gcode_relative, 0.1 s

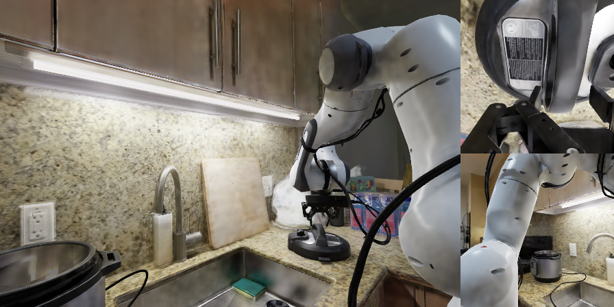R 416 -505 103, 20 -33 -92, 86 51 0, 52. Camera 56 408 375, 68 -74 2, -74 -68 -2

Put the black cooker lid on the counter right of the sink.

G91 G1 X-2.8 Y4.8 Z16.0 A-0.2 B0.0 C0.0 S72.9
